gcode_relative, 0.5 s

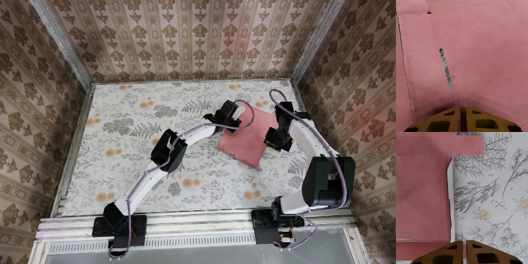R 272 -323 102, 11 -3 -99, -53 -85 -3, 0. L 469 -204 15, 48 -57 -67, -75 -66 2, 0. Camera -146 25 935, 52 -3 -86, -5 -100 1

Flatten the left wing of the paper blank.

T1 G91 G1 X6.6 Y26.1 Z-15.7 A8.1 B-0.8 C0.5 S0.0
T2 G91 G1 X0.0 Y0.0 Z-0.4
